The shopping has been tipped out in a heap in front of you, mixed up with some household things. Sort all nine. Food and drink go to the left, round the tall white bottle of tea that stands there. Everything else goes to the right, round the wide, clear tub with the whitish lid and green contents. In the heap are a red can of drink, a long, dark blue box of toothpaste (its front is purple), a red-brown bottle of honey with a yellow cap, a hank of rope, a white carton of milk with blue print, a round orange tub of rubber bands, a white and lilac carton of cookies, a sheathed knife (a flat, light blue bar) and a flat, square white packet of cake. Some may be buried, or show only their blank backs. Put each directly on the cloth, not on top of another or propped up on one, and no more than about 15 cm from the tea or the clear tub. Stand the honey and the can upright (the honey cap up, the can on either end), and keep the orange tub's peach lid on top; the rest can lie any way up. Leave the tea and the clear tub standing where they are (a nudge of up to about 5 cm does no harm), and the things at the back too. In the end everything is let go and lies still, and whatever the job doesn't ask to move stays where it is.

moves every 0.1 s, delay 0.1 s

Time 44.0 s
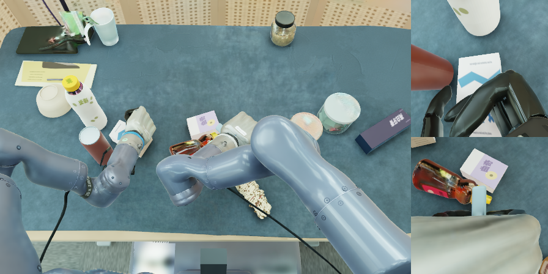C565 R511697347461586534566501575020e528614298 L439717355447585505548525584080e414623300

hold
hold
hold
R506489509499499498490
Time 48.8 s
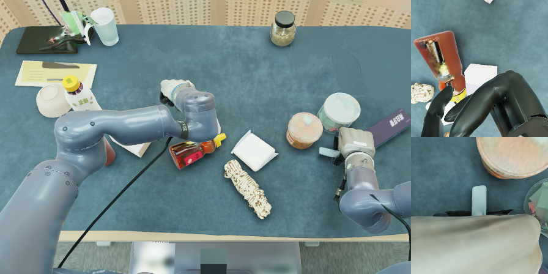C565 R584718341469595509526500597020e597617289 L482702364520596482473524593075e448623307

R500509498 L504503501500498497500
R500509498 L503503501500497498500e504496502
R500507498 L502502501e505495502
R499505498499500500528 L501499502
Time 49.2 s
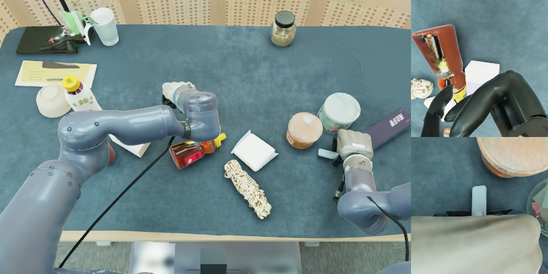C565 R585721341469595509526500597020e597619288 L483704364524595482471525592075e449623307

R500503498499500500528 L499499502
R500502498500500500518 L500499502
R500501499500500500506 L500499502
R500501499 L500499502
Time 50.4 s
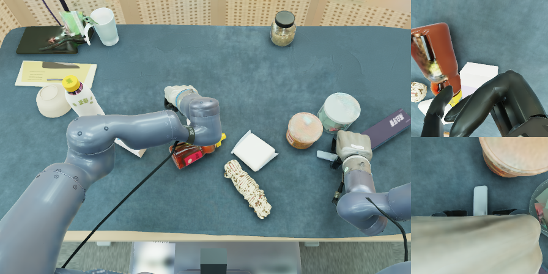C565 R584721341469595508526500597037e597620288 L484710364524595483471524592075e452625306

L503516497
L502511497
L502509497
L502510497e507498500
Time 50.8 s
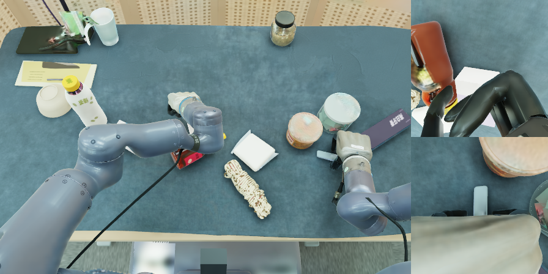C565 R584721341469595508526500597037e597620288 L485715364524596483471524593075e455628304

L502509496e506497501
L502505496
L500502498500500500460
L500502498500500500460
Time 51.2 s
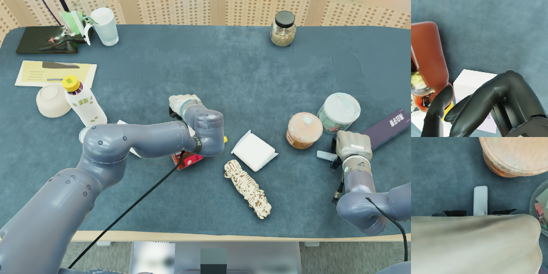C565 R584721341469595508526500597037e596620288 L486717363524596483471524593068e457627304

L499502499500500500460
L499501499499500500460
L499501499499500500460
L499492499
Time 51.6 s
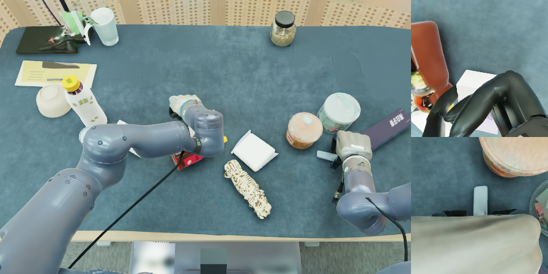C565 R584721341469595508526500597037e596620288 L486718363524595482471524593060e456626304

L499483499
L500470502
L499463502
L499461503
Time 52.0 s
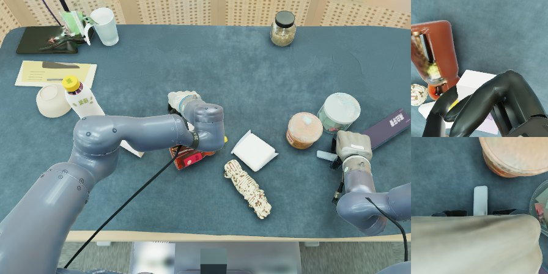C565 R584721341469595508526500597037e596620288 L486708362524595482471525592060e453622307

L499461503
L500476502e497483506
L501491502e500491503
hold
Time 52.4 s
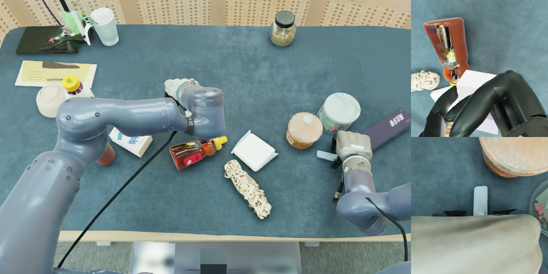C565 R584721341469595508526500597037e596620288 L486698362524595482470525592060e450616309

L501498502
L501498502
L501498502
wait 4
R503486499 L487501505501502500490
R507471498500499499500 L474502510501503501490
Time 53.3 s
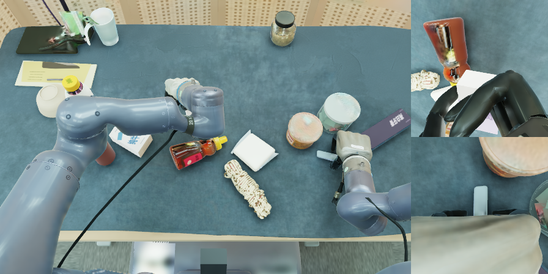C565 R584721340468595508526501597037e597619288 L485698363525595482472525593060e449615310

R511467501 L469503511500502501490
R505470500502494498500 L471503511500504500490
R499471498503489497500 L468503512500505500490
R498470498504488496500 L464503513500505500490
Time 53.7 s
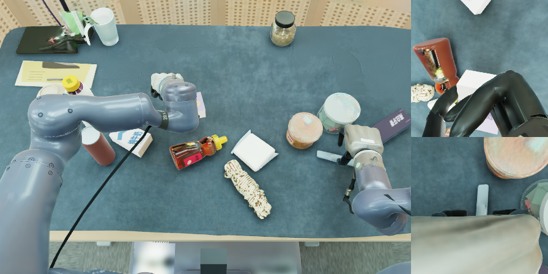C565 R585708339470595507517498599038e601608288 L472699369522595480478525594060e438615310

R500482499502493497500 L478502508
R500484500502493497535 L478502508501503500490
R496479498503489497535 L474503510500506500490
R496475498504487496517 L463503513500505501490
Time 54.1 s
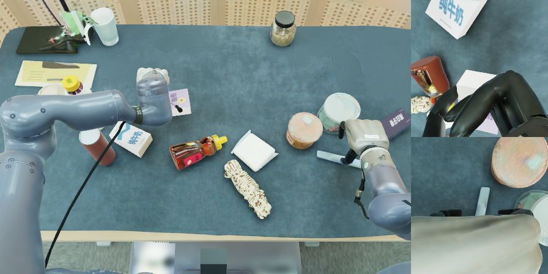C565 R584701339473596506506495600061e603602287 L464700372521596479483524596060e429614309

R499485499502493497506 L478502508
R499486499502493497500 L478503507500503499490
R496482498503489497500 L473505510500506499490
R496478498504488496500 L462505513500504500490
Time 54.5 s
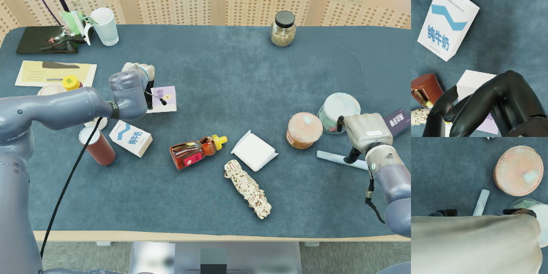C565 R582694338476597506492491599069e604596285 L453701377520596478491524597060e421613307

R499487498502493497500 L478504507
R497488497502493498500 L481509507500502499490
R493484496503489497500 L477516509500505500490
R493481496503488496500 L468519509500503500490
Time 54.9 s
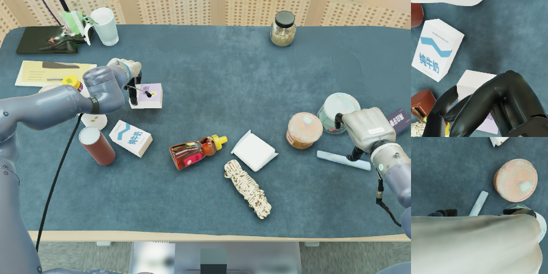C565 R580688337479598507478488597069e605590283 L443704382518596477496524597060e417614305

R491483495503487496500 L482527505
R488483494504486496500 L494534502500501499490
R489486494503488496500 L501533498
R487486493504486495500 L502517499
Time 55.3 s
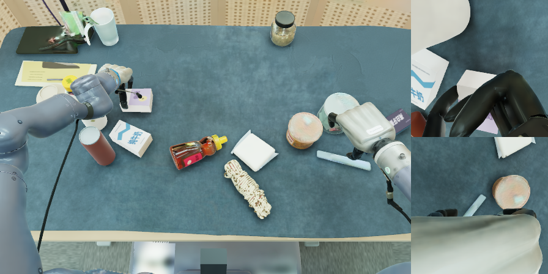C565 R575680334484598508458486589070e606584281 L435716384517596477499524597060e419620304

R482486491505483495500 L501505499
R479488490505481495500
R479489490505481494500
R479493490505482494500
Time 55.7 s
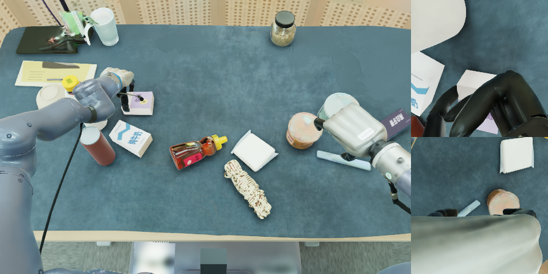C565 R567676331489599510435485574070e605580280 L435717384517596477499524597060e421622304

R478495489505482494500e500496499
R477498489505481494500e499498500
R477498490505481495500
R477499489505481495500
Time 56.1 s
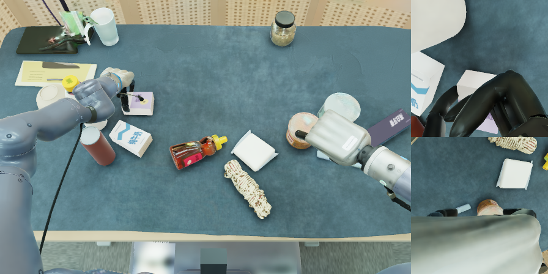C565 R558675327493599514418487556070e604579281 L435717384517596477499524597060e421622303

R477500488505481495500
R477500488505481495500
R476501488505481494500
R476503488504481494500
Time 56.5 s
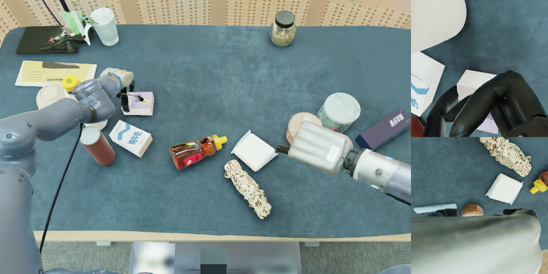C565 R547675322497598520404492527070e601578284 L435717384517596477499524597060e421622303

R476504488504481495500
R476506488505481495500
R475509487505481494500
R476513488505481494500
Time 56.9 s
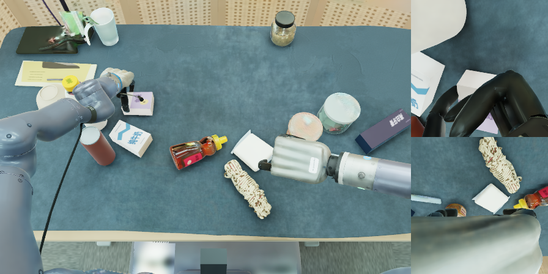C565 R539677318499597525400498503070e596579289 L435717384517596477499524597060e421622303

R477515489505481495500
R480521490505481495500
R481525491505481495500
R484528492504482495500
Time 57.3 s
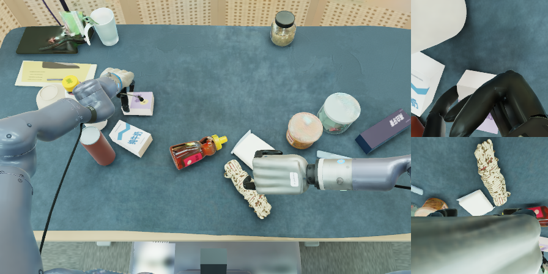C565 R529686314499595532404508474070e589584295 L435717384517596477499524597060e421622303

R487526494504484496500
R491520495503488497500
R494517498502491498500
R496516500501493498500
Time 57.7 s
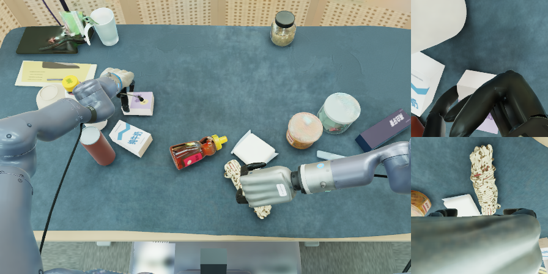C565 R525694312498593536410514458070e584590300 L435717384517596477499524597060e421622303

R497513500501494498500
R497510499501495499500
R498508500501496499500
R498507500501496499500
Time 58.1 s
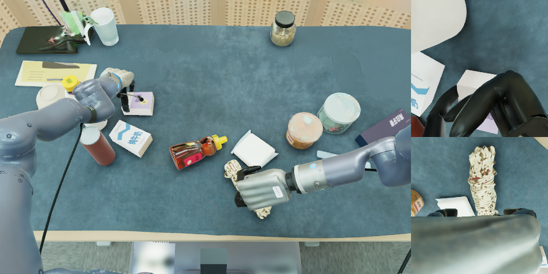C565 R524700313498593537414517452070e581594302 L435717384517596477499524597060e421622303

R498506500501496500500
R498506499501497500500
R498507499500497499500
R499505499
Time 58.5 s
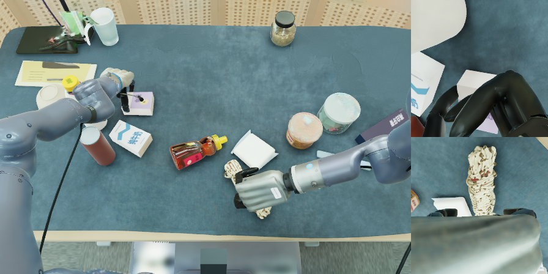C565 R524703313497593537417519448070e579596303 L435717384517596477499524597060e421622303

L501501500500500500527
L501501500500500500527
L500500500500500500517
L499499501500500500505
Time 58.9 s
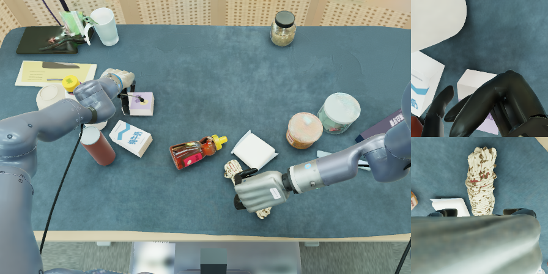C565 R524703313497593538417519447070e578597303 L436718384518596476499524597075e421622303

hold
hold
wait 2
R500514504
R499528509501500501500
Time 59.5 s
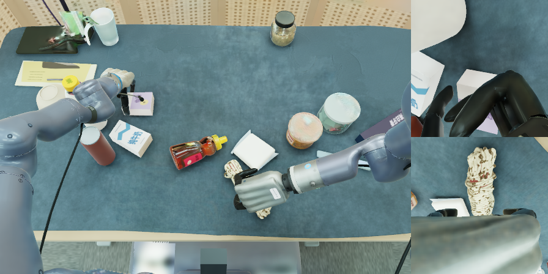C565 R524705314497593538417519447070e578600303 L436718384518596476499524597076e421622303

R499531508
R498526505
R498518504
R499512502
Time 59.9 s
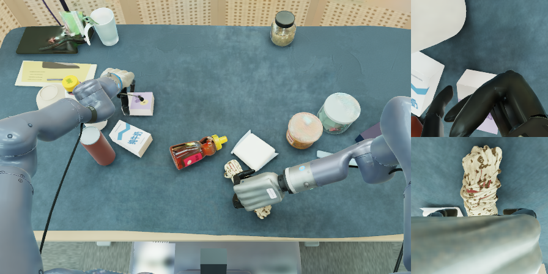C565 R523716317496592538417519447070e577610303 L436717384518596476499524597076e421622304

R500506501500500500460
R500502500500500500460
R500500500500500500460
R500500500500500500468
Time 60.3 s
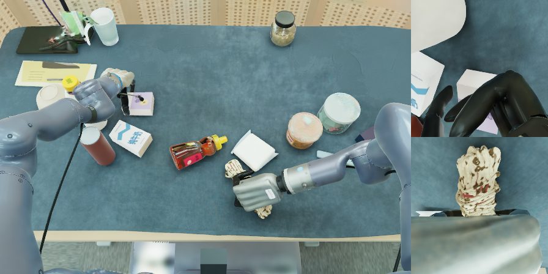C565 R523717317496592539417519447037e576612302 L436717384518596476499524597076e421622304

R500500500500500500468
R500500500500500500468
R500490500
R500481500
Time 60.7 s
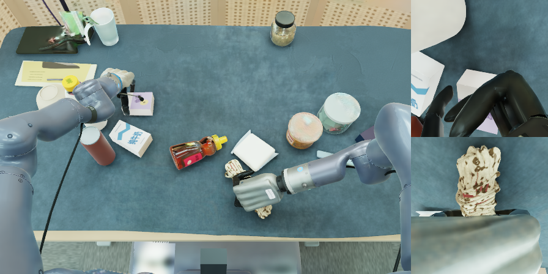C565 R523717317496592538417519447037e576611302 L436717384518596476499524597076e421622304

R500470503
R500464504
R500477504
R500492503
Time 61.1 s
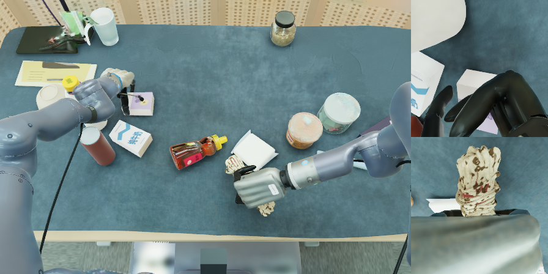C565 R523705317496592538417519447037e577601304 L436717384518596476499524597076e421622304

hold
R500499502
R500499503
R500499502
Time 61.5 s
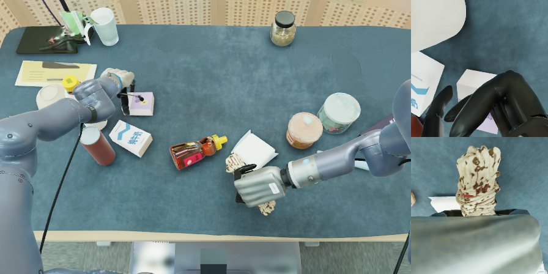C565 R523705317496592538417519447037e577600303 L436717384518596476499524597076e421622304

hold
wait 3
R502490512500505500490
R504481524500511500490
R503482524500510500490
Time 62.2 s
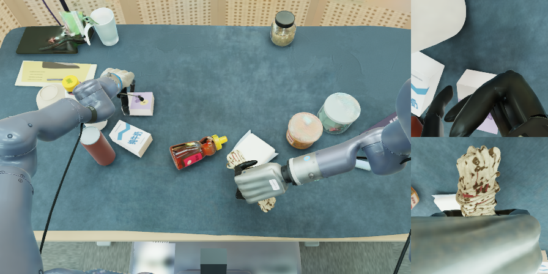C565 R524702320498592538415519451037e578597303 L436717384518596476499524597076e421622304

R504483521500512499490
R505480524500515499490
R504484520500511500490
R505485520500513500490
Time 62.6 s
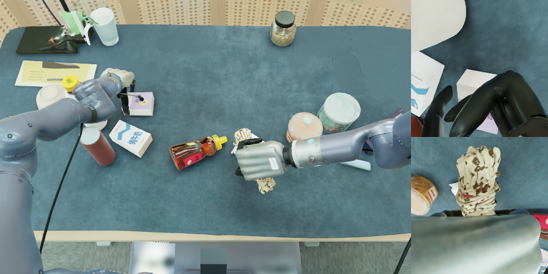C565 R526694331506592538407519469037e580589302 L436717384518596476499524597076e421622304

R506483524500517500490
R507481529501519500490
R509483527501519500490
R510486526500519500490
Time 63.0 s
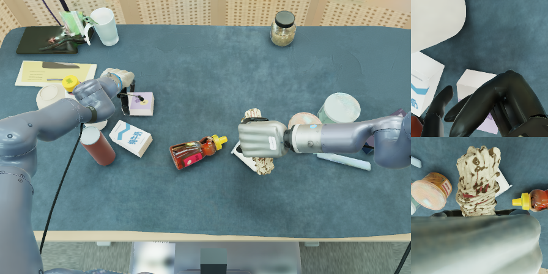C565 R529688340515592536402519491037e581583300 L436717384518596476499524597076e421622304

R510488527499519500490
R511491527500519500490
R511492526500519500490
R513495525499519501490
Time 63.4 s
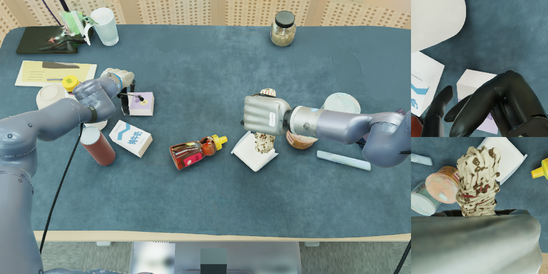C565 R534683353526592530404520521037e582579298 L436717384518596476499524597076e421622304

R513496526500519501490
R514499526500519500490
R513501525499519500490
R513501523499517500490 L498486502
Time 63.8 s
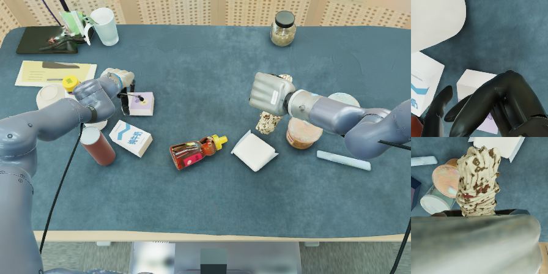C565 R541681364533592523414519547037e578579300 L436717384518596476499524597076e420620304

R512501521500515500490 L497471505
R510502517500512500490 L495470506
R509502517500511500490 L510479496499500503500
R511502519500511500490 L524485485498500505500
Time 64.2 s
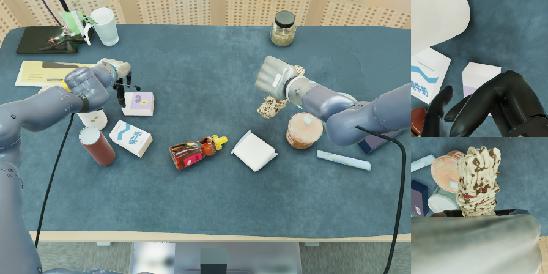C565 R545681371536592516423519561037e572579302 L435708385517596476499524597076e418615305

R511501520500512500490 L532486482498501506500
R507502511499507500490 L516491490498500504500
R507502512500507500490 L517495489498500505511
R512503518500511500490 L523495484498499506511
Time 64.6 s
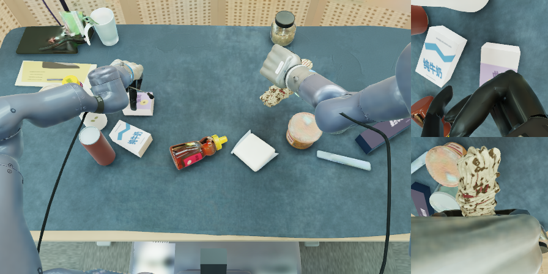C565 R550682378538592511434519573037e566580303 L444703379510596474495527596081e421612307

R514502523500512499490 L534495480497501507506
R508503513500507499490 L520497487497500505500
R510507513500506500490 L519498487497500505500
R517512519499507500490 L523496483497499507500
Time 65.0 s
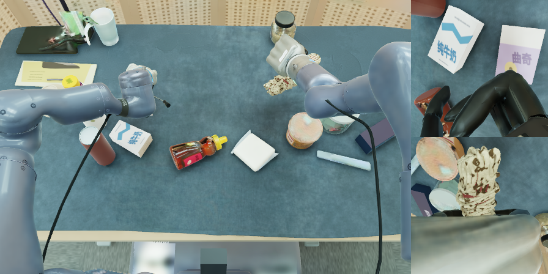C565 R554682385539592506443519580037e561583305 L453702373502596471494530595084e428611310

R521513523500509500490 L534496479496500508500
R513510513500506499490 L521498486498500505500
R510519502 L520498486498500505500
R512528497 L523496483497499508500
